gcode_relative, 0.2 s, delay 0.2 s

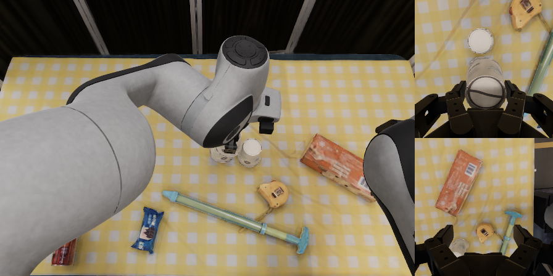R 333 -329 295, -1 0 -100, -100 3 1, 85. L 436 -46 177, -1 0 -100, -100 2 1, 56. Camera 150 -12 872, 37 3 -93, 8 -100 0

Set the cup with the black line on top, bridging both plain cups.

T2 G91 G1 X0.4 Y-0.9 Z-0.2 A0.0 B0.0 C0.0 S55.8
